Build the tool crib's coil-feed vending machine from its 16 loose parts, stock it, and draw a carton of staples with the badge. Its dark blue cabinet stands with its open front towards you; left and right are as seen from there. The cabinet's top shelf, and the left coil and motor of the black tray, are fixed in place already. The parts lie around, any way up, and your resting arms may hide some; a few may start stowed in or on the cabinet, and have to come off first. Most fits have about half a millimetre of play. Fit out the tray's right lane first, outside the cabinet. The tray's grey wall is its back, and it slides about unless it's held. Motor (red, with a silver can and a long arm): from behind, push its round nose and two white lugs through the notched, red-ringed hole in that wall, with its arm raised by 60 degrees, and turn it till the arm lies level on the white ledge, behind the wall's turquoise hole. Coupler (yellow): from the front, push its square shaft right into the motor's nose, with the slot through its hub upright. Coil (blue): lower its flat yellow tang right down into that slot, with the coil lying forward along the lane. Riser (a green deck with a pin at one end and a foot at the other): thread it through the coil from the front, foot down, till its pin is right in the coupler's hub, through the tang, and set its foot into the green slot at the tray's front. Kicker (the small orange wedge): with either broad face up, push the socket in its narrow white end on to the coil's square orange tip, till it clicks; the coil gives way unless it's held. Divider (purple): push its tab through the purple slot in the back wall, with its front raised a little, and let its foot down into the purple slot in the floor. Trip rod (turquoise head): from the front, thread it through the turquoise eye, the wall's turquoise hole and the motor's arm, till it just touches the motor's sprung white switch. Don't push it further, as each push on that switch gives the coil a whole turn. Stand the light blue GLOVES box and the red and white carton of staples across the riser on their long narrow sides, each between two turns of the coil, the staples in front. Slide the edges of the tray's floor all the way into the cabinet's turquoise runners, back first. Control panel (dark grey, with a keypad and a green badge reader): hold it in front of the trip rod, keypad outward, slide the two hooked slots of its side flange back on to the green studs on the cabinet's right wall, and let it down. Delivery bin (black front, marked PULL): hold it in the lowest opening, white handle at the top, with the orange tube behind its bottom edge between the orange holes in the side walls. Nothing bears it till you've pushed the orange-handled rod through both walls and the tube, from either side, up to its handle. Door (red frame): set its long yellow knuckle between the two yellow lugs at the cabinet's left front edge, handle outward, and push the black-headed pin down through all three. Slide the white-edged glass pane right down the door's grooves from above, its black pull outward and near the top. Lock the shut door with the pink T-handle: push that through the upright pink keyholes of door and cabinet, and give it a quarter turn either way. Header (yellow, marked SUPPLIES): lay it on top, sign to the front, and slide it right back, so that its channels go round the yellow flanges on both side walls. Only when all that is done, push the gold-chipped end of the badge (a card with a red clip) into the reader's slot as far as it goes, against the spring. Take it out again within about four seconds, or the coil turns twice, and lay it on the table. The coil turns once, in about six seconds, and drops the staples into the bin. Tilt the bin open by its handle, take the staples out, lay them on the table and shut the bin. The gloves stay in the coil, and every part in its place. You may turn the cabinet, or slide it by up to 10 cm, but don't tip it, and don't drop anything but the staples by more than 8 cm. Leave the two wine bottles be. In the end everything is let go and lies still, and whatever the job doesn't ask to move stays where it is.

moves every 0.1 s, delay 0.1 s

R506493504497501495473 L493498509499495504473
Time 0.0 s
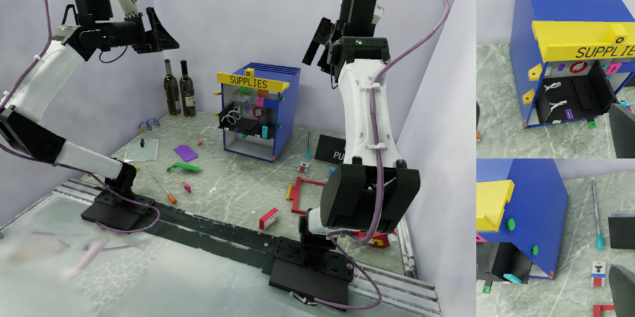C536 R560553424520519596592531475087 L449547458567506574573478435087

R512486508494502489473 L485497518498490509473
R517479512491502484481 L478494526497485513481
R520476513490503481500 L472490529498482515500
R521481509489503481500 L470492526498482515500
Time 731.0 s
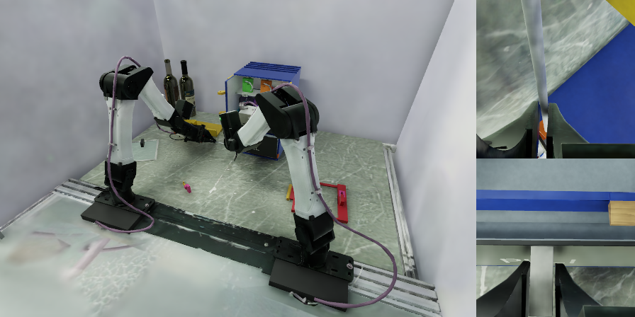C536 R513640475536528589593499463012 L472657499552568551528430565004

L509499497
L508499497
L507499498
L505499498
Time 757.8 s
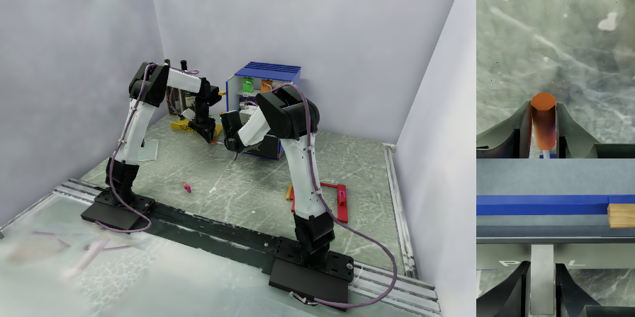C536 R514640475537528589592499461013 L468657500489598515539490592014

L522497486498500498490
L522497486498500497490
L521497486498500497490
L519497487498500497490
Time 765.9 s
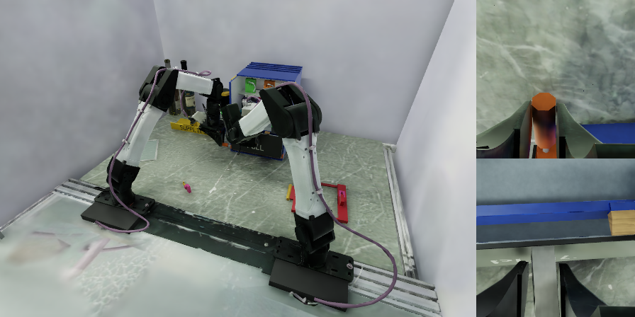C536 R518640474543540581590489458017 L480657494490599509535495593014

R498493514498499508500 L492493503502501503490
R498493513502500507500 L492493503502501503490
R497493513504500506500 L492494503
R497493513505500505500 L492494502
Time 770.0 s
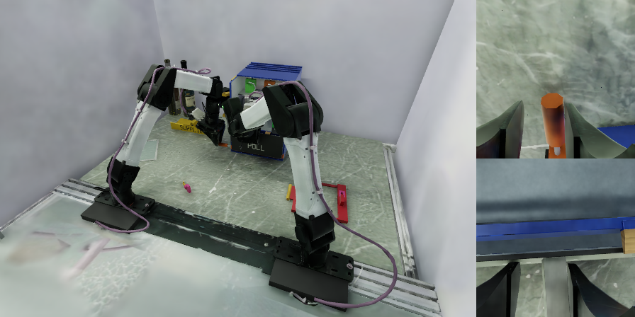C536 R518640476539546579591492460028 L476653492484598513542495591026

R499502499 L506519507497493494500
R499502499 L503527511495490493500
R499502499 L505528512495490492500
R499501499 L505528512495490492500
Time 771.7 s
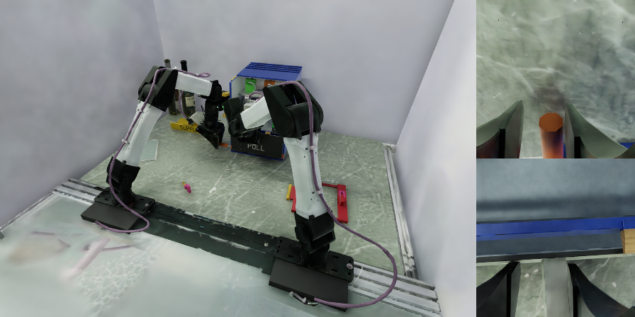C536 R518640475539547579591491460028 L476658493487599509537497593026

L503491503
L501497501
hold
L497503499
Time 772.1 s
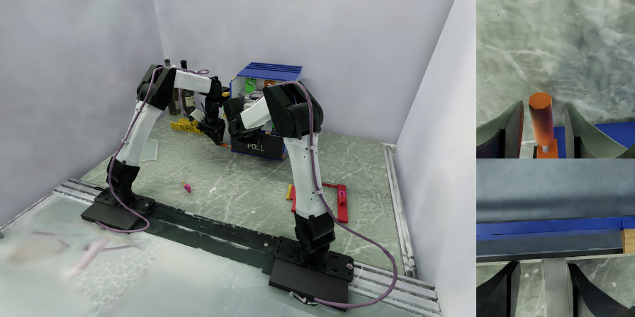C536 R518640475539547579591491460028 L478655494489599512538493592026

L497503499
L497503499
L497503498
L498503498
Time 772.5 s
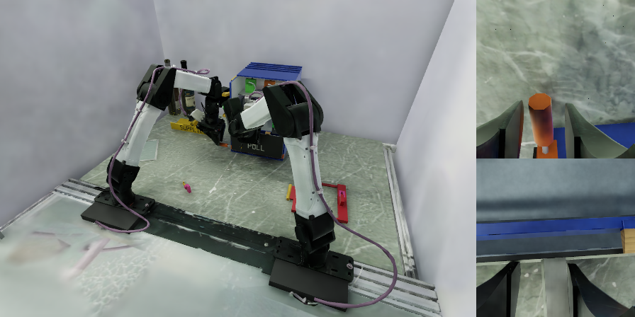C536 R518640475539547579591491460028 L478655494489599512538493592026

L498503498
L500503497495500493514
L502504496491499486514
L505505494487499480510
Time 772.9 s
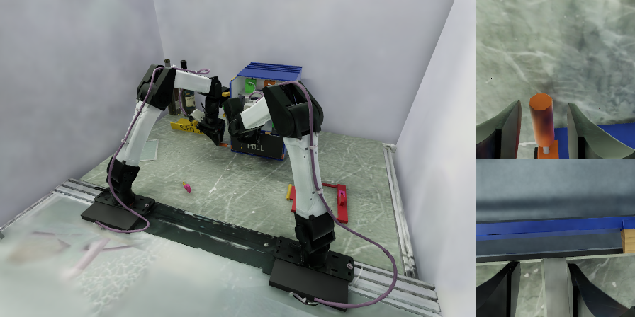C536 R518640475539547579591491460028 L478655493489599511538494592034

L506505496485499475500
L509503498487499473500
L512503497488499473500
L514502497490500476500
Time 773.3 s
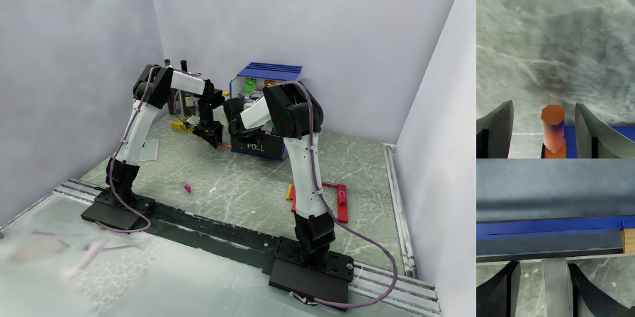C536 R518640475539547579591491460028 L476658492506600497535501594040

L514498498494501482500
L511497500497501487500
L508499500498501491500
L505501499498500493500
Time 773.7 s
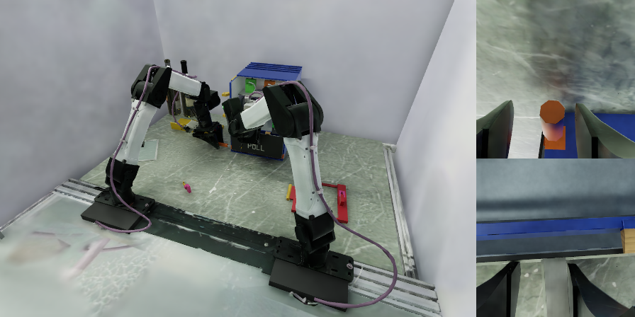C536 R518640475539547579591491460028 L479658492518598491535502594040

L503501500499500494500
L502502500499500495500
L501501501499500496500
L501498502500499497500
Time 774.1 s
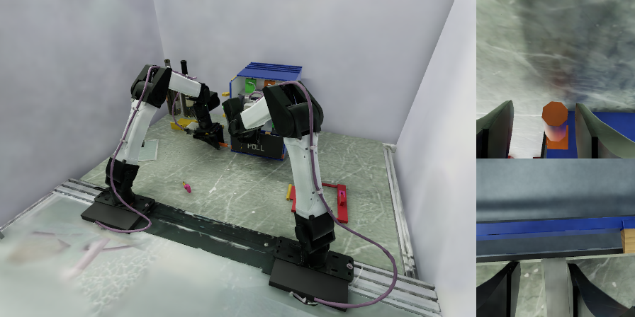C536 R518640475539547579591491460028 L480659491521597490535502594040

L501498502
hold
hold
hold
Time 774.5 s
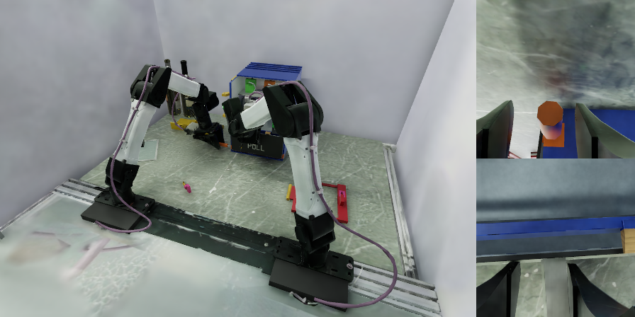C536 R518640475539547579591491460028 L480659491524597490535501594040

hold
L500498502500500500486
L501497504500500500486
L501498503500500500490
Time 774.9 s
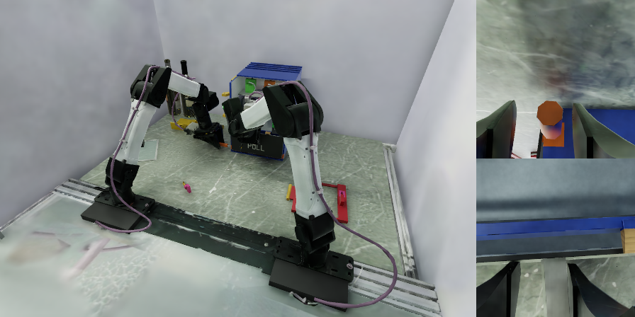C536 R518640475539547579591491460028 L480659491524597490535501594031

L501497503
L501498504
L501498504
L501497504
L501497504
L501498503
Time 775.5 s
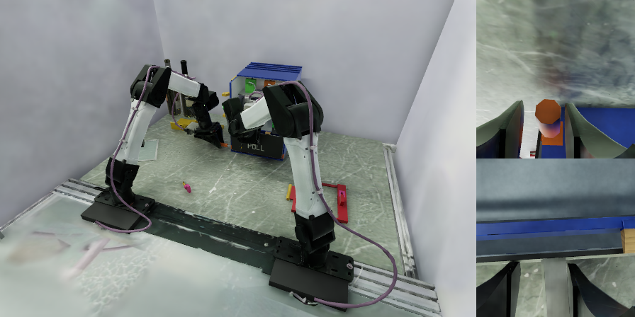C536 R518640475539547579591491460028 L480658492524597491535500594026

hold
L499503498
L499504498
L499504498
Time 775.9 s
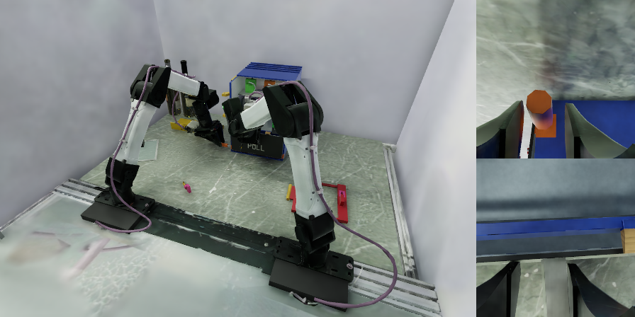C536 R518640475539547579591491460028 L480657493525596491535499594026

L499504499
L499505499
L499505499
L500504499
L500504499
L500503499
L500502500
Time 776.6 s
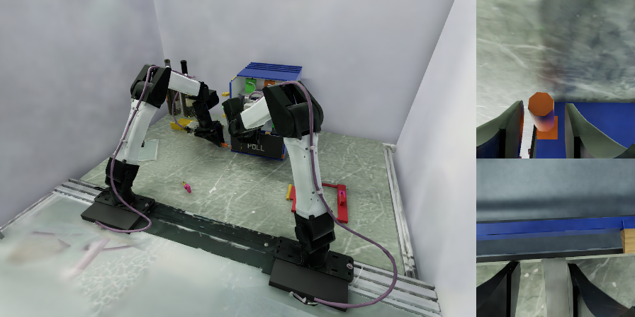C536 R518640475539547579591491460028 L480658493524597491535500594026

hold
hold
L500500500500500500474
L500500500500500500474
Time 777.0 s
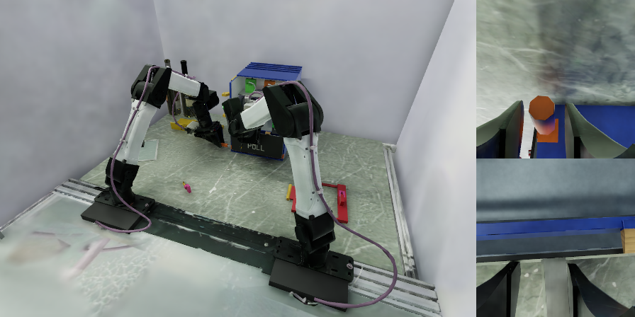C536 R518640475539547579591491460028 L480658493524597490535501594021

L500500500500500500484
L500500500501500500486
L500500501501500500486
L500500500501500500486
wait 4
L502500499
L504500498
L506500497
L508500497
L508500497
L510500497
L512500496
L514500495
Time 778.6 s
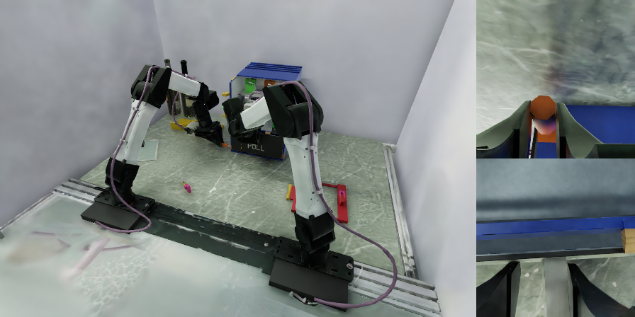C536 R518640475539547579591491460028 L480658493524597490534501594015

L516500495
L518500494
L500500500500500500490
hold
hold
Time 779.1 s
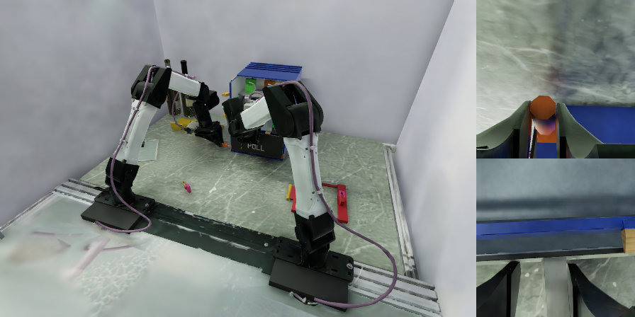C536 R518640475539547579591491460028 L480658493524597490534501594015

L502500498
R501500499 L503500498
R503500499 L502500498
R504500498 L502500499
R505500498
R505500498
R505500498
R505499498
R504498498
R504498499
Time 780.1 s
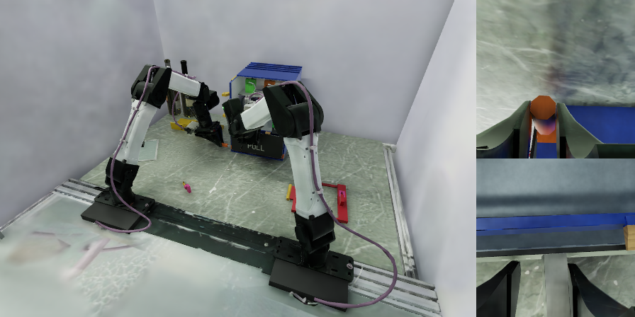C536 R518641475538548579592491461028 L480658493524597490534501594015

R503496500
R503496500
R504498500
R503500500
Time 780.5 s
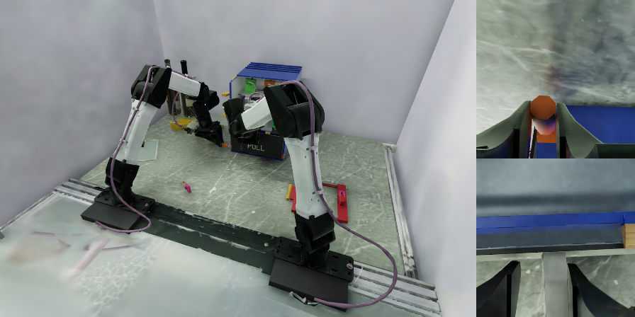C536 R518640475537547580592493461028 L480658493524597490534501594015

R503501500
R503501500
R503501500
R503501500
R503501500
R502501499
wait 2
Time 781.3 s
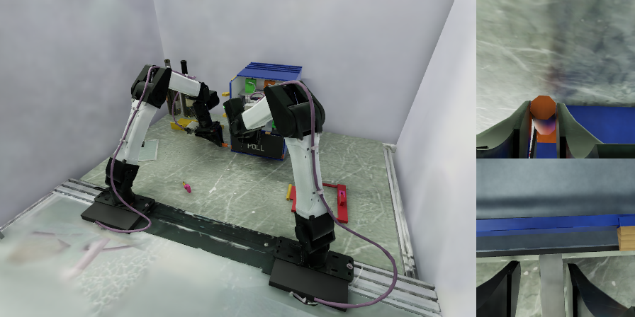C536 R518640475538547580592492461028 L480658493524597490534501594015

L502500499
L503500499
L504500498496500501490
L505500498492500503490
